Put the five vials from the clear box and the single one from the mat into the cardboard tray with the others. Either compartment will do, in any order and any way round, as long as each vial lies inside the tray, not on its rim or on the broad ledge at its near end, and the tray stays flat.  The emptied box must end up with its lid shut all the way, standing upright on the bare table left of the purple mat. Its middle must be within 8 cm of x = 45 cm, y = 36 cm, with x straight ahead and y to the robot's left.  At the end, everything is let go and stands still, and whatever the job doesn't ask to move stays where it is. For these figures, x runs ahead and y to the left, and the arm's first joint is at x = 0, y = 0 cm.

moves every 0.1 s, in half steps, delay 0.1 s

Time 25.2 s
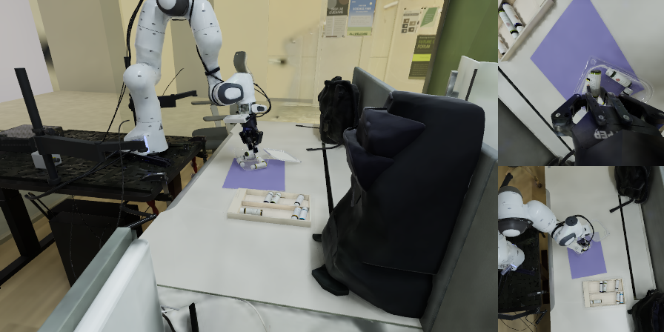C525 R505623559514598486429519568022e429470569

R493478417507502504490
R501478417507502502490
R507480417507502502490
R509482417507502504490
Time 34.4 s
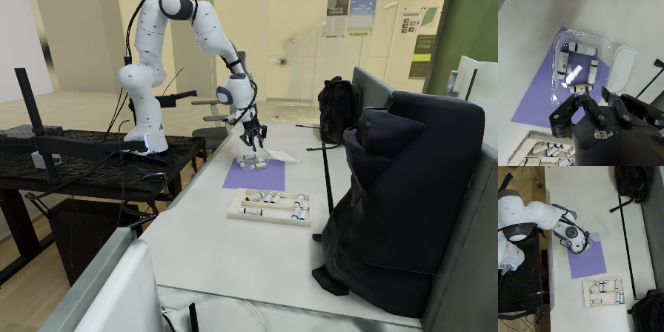C525 R511622568526596512583471547031e431472566

R510498524505518497500
R513498526503518497500
R511500526503516497500
R512500524504516499500
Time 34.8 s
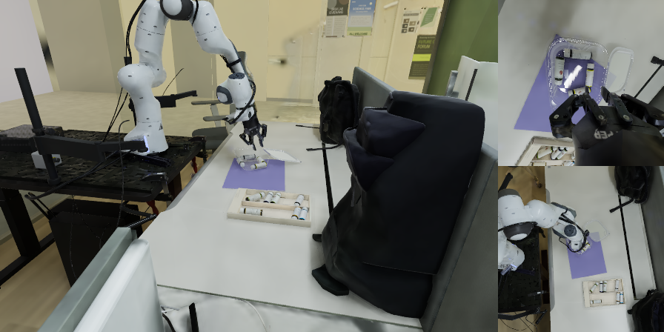C525 R511621571528595513586470541031e431472566

R511502518504512499500
R512502513502510499500
R513502509501508498500
R512502507501508498500
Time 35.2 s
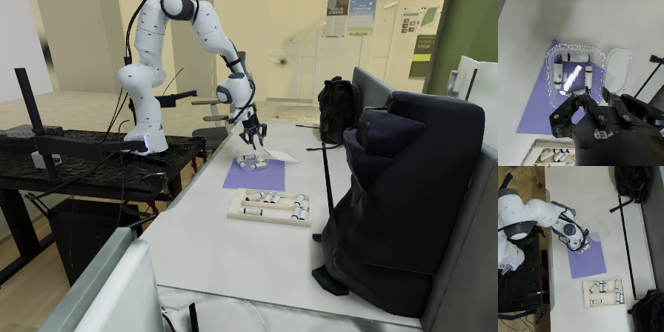C525 R511621573528595513587469538031e431472567

R512502507501506498500
R510504506
R509504504
R509506502
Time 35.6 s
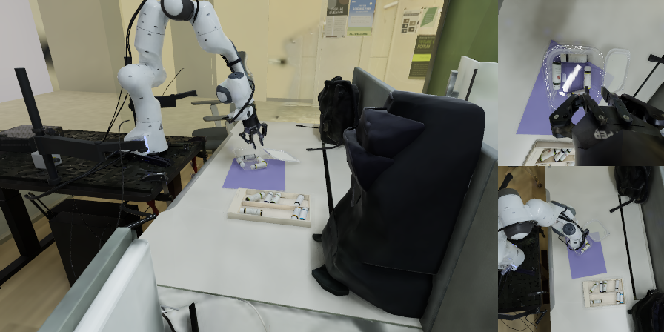C525 R512621574529595513588468536031e431472567

R509506502
R509504502
R509502502
R506500500
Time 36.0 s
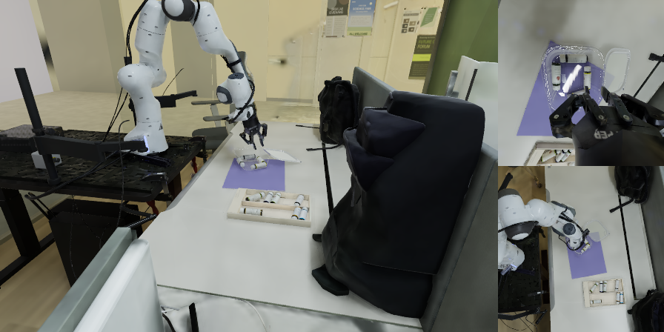C525 R512622574529595512588468535031e432472567

R504500501
hold
hold
hold
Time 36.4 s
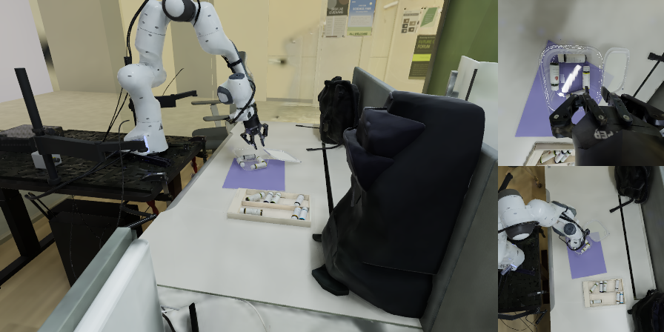C525 R513622574529595513588468535031e432473566

hold
R504526507
R510552516500496500500
R515568517
R518578512
R520576505
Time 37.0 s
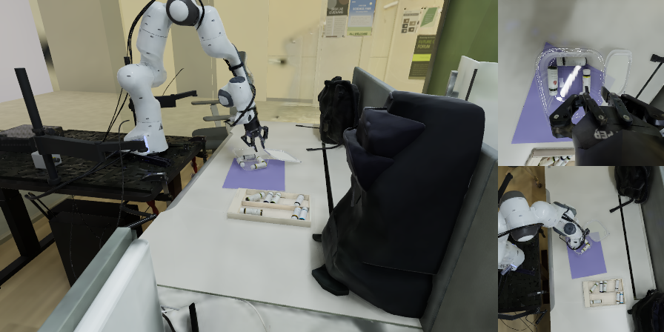C525 R514627576530595513588468535031e437476564

R519568501
R518552499
R512540499498494501500
R508530500498494499500
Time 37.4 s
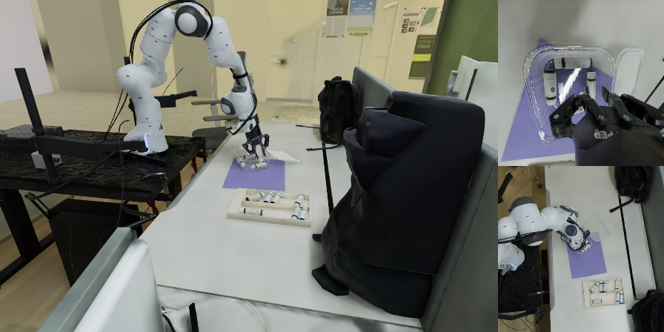C525 R515636577529595513589469534031e444484560

R502522499498492499500
R497518497498492499500
R497514497498492499500
R492510494498494499500
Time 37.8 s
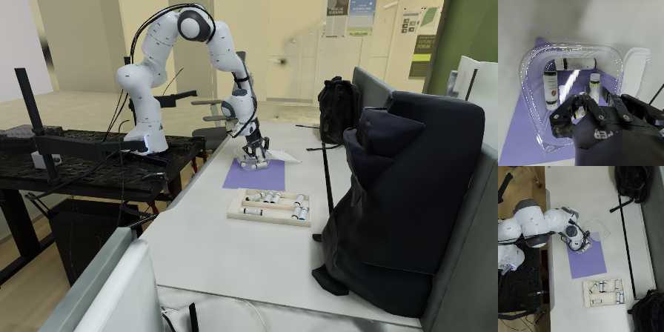C525 R515639577529595513589469534031e447487559

R490508492498492499500
R488508493498492499500
R488506493498492499500
R488504495498492501500
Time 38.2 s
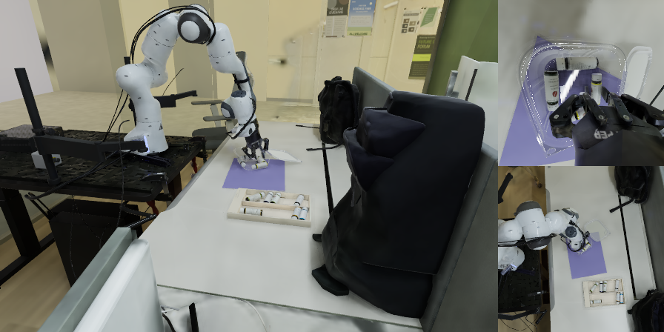C525 R514640577529595513589468533031e448488557

R489502497498490501500
R489502499498490501500
R489500499498490501500
R489500497498492501500
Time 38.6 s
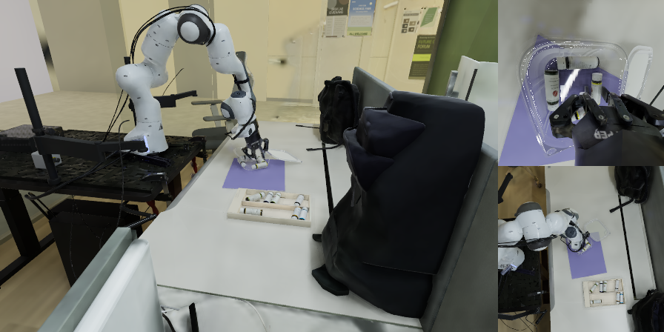C525 R514641576529595513588468534031e448489556

R489500497498496501469
R489502497498498501469
R491500498501498502472
R496500499501500502478
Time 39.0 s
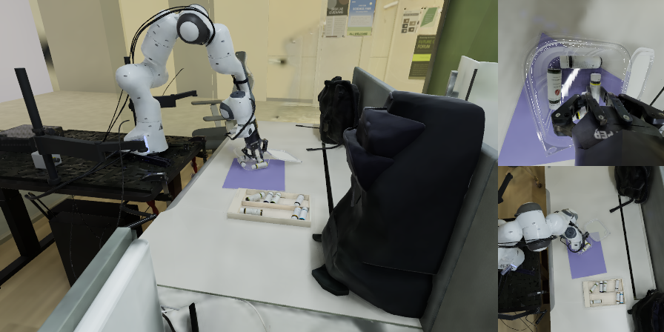C525 R513641576529595513587468537022e448488555

R496500501501500502478
R496500501501500502478
hold
hold
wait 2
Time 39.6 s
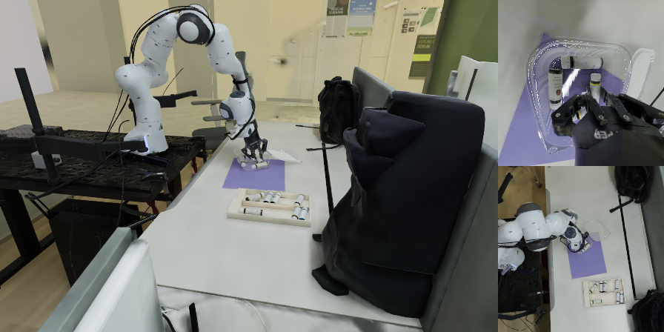C525 R513641576529595513587468537022e447488555

hold
hold
hold
hold
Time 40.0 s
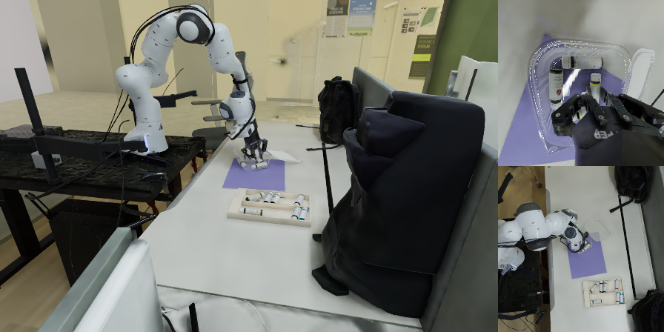C525 R513641576528595513587469537022e447488555

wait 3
R490474501
R480446501
R480426501498496501490
R485408500498492499490
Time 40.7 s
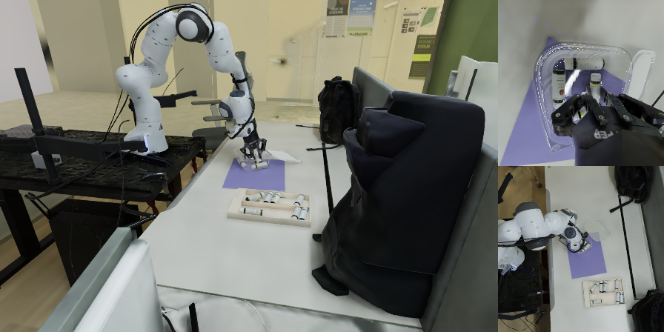C525 R511639576527595514588470537022e445486557

R491402496496488499490
R492404492494486500490
R492412475494482500490
R490420463492480500490
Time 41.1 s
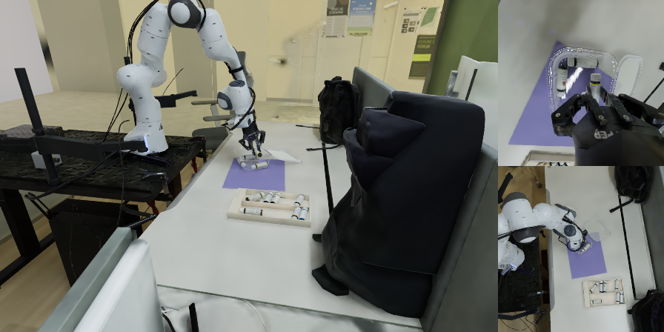C525 R509628576525596514586471543022e436476564

R492442438492476502490
R493464417490476503490
R496482406490476503490
R501492401490474503490
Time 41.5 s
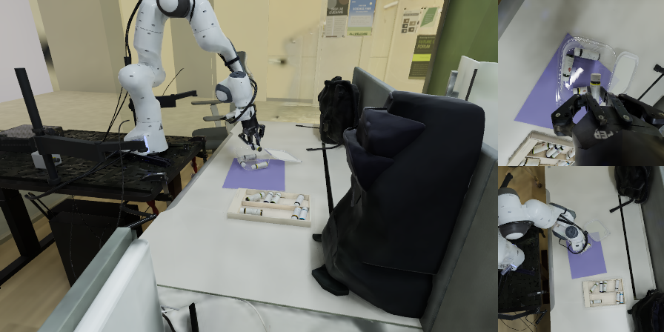C525 R508620567522596514582474552022e428470567

R503498400492472502490
R509498400492470502490
R517498398492470502490
R521498399492470502490
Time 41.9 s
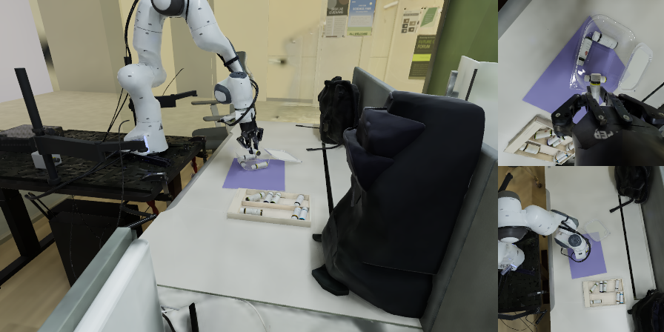C525 R506620553518598513576478561022e427469563

R521500399492472502490
R521506399492472502490
R523510397492472502490
R522512395492470502490
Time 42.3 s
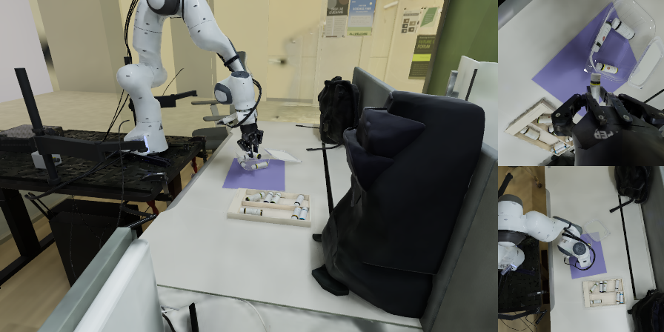C525 R506619539515598512569481570022e426470559

R524514393492470502490
R524514393492470502490
R523514391492470502490
R523514391493472504490
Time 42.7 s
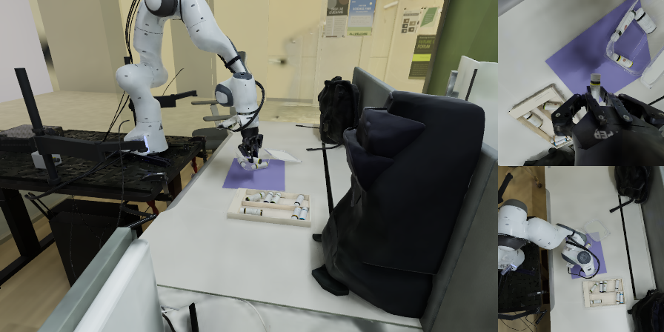C525 R506619525511599511560484578022e428472554

R523514391493472504490
R523516389491470504490
R523516389490470503490
R523518389490470503490
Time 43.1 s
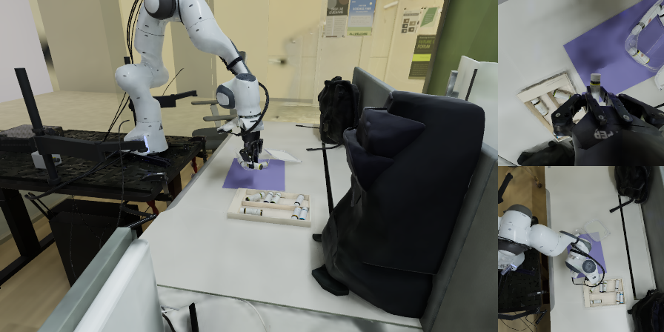C525 R506619511508599509551488585022e430474549

R523518389492470502490
R520518387493470504490
R520516385493470504490
R521516383491472504490
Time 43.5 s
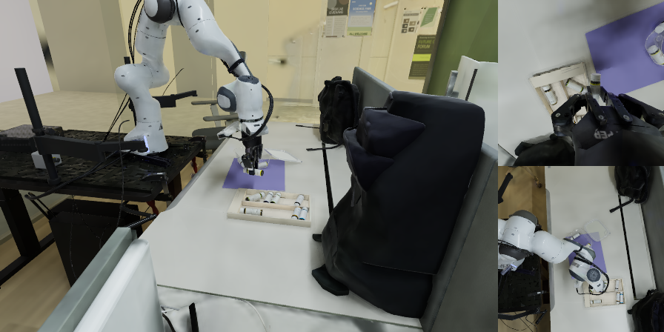C525 R506620497505600507541491591022e432478544

R521518383491472504490
R522518385491470504490
R520526387491470504490
R520530387491468504490
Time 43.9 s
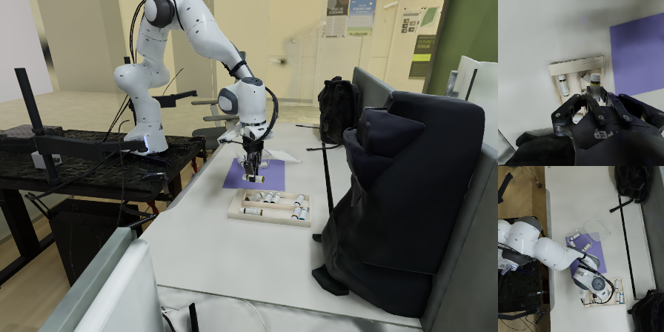C525 R506620483502600505530495595022e434482539

R520546402492474502490
R520560418494480502490
R518572442496486501490
R518576458496490501490
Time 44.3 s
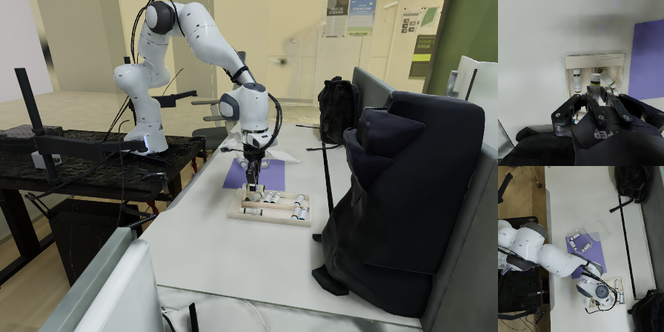C525 R507624472500600503522497598022e437488534

R519562468496490499490
R520550474495492497490
R518540475495492495490
R519534477495492495490
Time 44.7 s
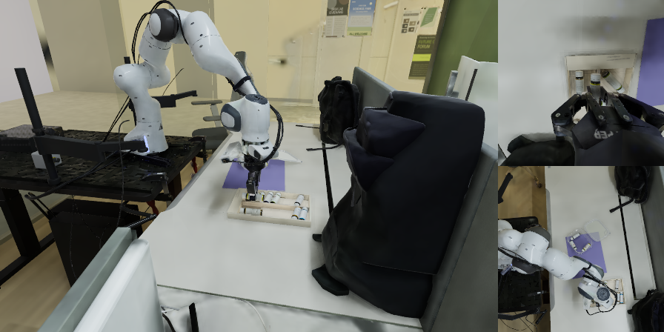C525 R506631470498600504520497598022e440493531

R517532479495494495490
R517532479495494495490
R517532479495494495490
R513532480495494495490
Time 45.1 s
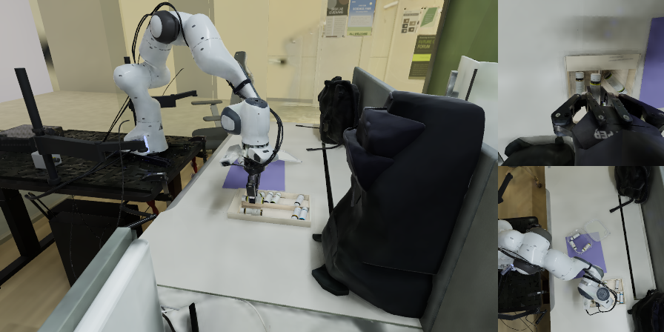C525 R506634470497600503520497598022e441494530

R511532480495494495490
R512528482495494495490
R508528481495494495490
R504526482495494495490
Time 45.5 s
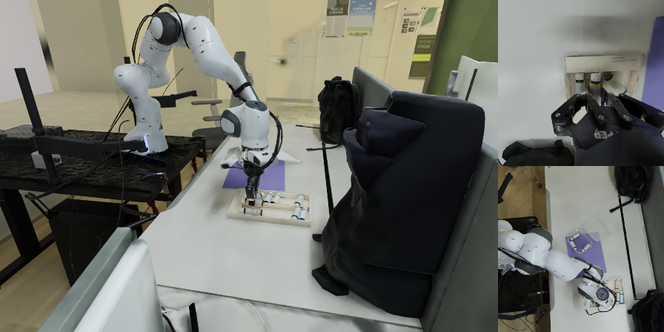C525 R506636470497600503520497598022e441496530

R504524482494494493490
R504522482494494493490
R506518484495494495490
R507516486497494495490
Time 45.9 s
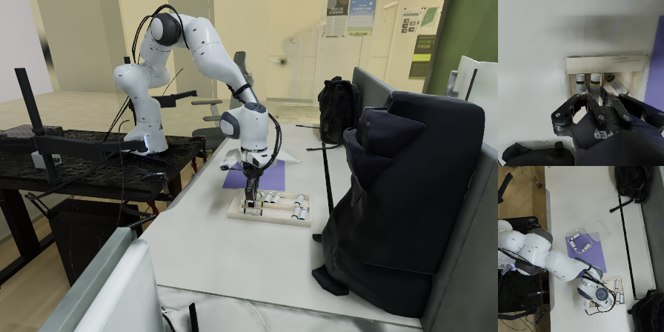C525 R505637470497600503520498598022e441496529

R509514487497494495490
R509514487497494495490
R508514490497494495490
R506510492
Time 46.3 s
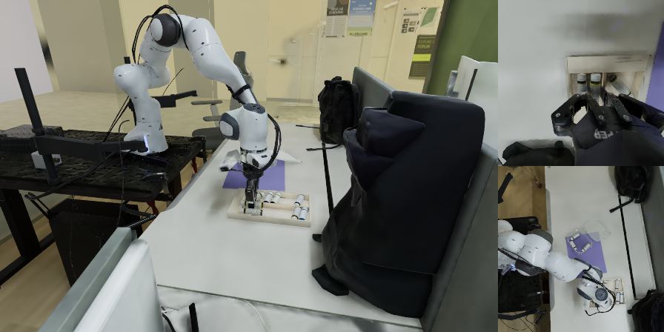C525 R506638469499600502519498598022e441497529

R503506495
hold
hold
hold
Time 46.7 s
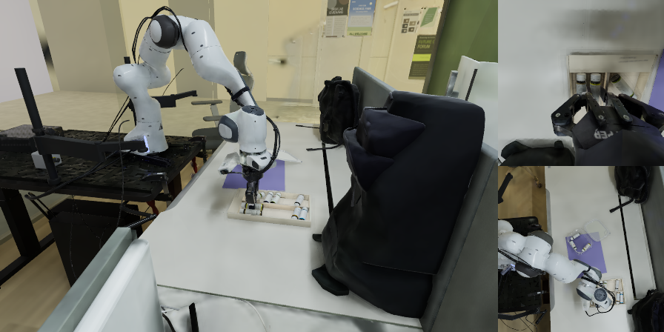C525 R506639468500600501517499598022e441497527

hold
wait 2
R502498499501500502514
R502498499501500502509
R502498499501500502509
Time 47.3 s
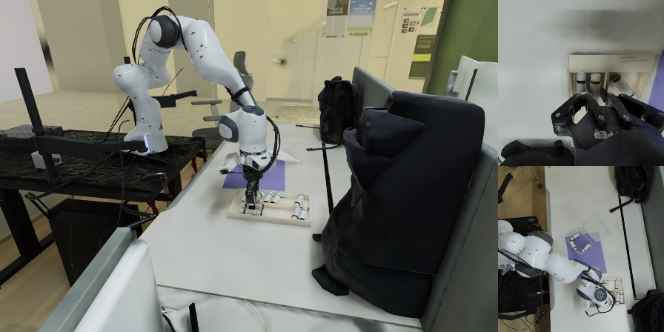C525 R506639468500600501517499599026e441497527

R501498502
R493472506501504502500
R490444511499508502500
R486422526497518505500
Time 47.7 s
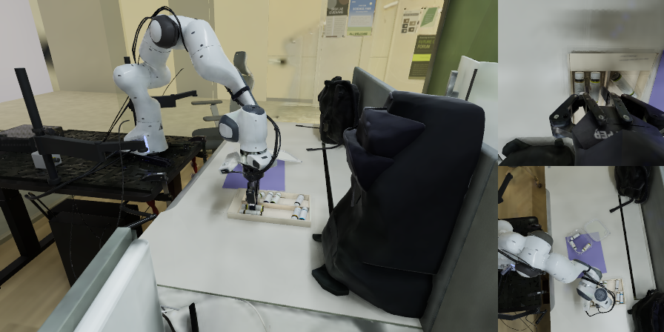C525 R507638468501600501517499599031e441497528

R481410544496528507500
R474424573494534510500
R469444595492536510500
R466466606492534510500
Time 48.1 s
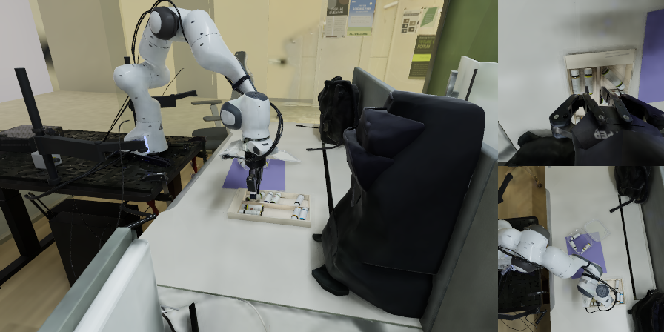C525 R508628472499600499527502596031e439490534

R462480609494534510500
R463486605494534508500
R464486598491534506500
R465486596491532504500
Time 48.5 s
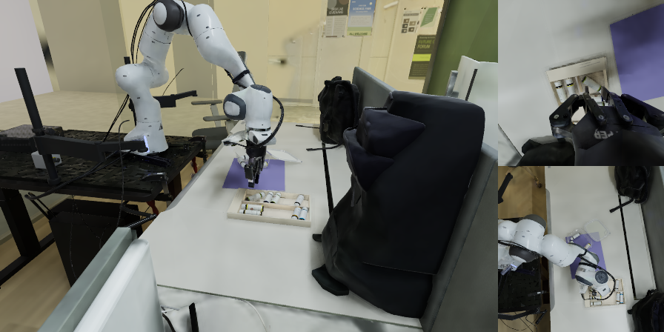C525 R506626488493600497541505591031e440485543

R467484595489532505500
R469484595490532503500
R471484594490534503500
R471484594490534503500
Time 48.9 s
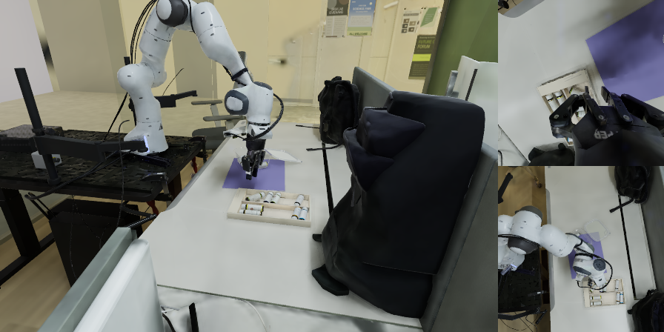C525 R504626502489599495552510585031e439481552

R471484594490534503500
R471484594490532503500
R471484594491532504500
R468484593491532504500
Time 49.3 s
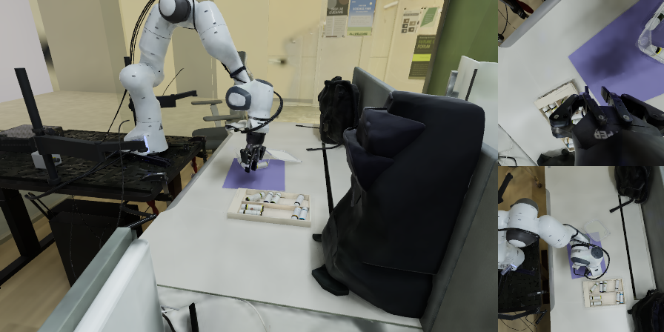C525 R503625517486599493564514576031e438478559

R468484593491534504500
R466484592493534506500
R466482592493534506500
R468482591493534506500
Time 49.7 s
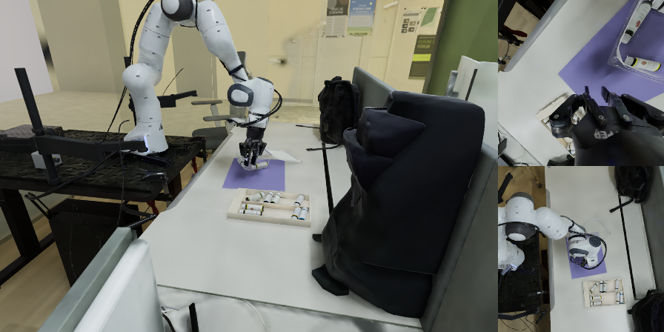C525 R501625531483598491573518566031e437476566

R468482591491534506500
R468482591491534506500
R470484591491534506500
R470484591491532506500
